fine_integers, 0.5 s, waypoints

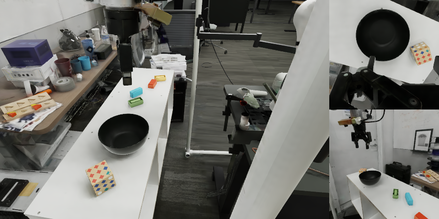R 578 226 269, 3 5 -100, -36 93 4, 88. Camera 417 652 497, 11 -79 -60, -99 -14 0
57782,22648,26917,-5609,30496,692,8772

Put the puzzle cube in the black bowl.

63413,38534,10659,-12064,29071,-14,8772
